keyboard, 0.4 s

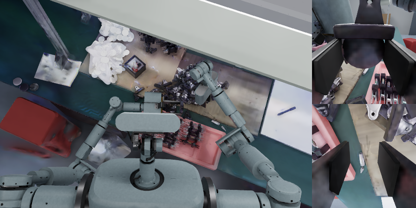R 277 1227 436, 15 97 -21, 60 8 80, 35. L 127 1145 373, 100 0 -4, -4 1 -100, 50. Camera 1339, 1 94 33, 100 -1 0

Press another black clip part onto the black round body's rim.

R> a9 f36 w12 e2 l5 x1 L> x41
